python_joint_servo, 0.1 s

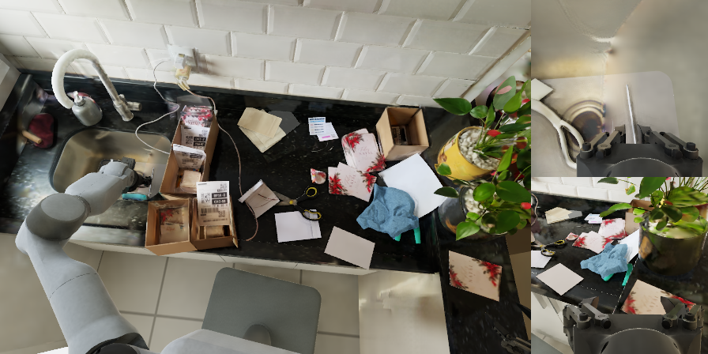R joints 54 -43 -66 94 36 -27 -80, 283 -577 400, 70 39 -60, 46 -89 -3, 89. L joints 161 37 -68 -51 -115 21 5, 524 592 28, 34 11 -93, 9 -99 -9, 19. Camera 173 0 1198, 38 9 -92, 22 -97 0
right.servo_j([0.951, -0.754, -1.150, 1.638, 0.632, -0.469, -1.397])
right.gripper.move(0.089)
left.servo_j([2.802, 0.642, -1.187, -0.882, -2.015, 0.375, 0.085])
left.gripper.move(0.019)

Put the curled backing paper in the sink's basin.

left.servo_j([2.796, 0.637, -1.183, -0.892, -2.014, 0.374, 0.081])
left.gripper.move(0.020)
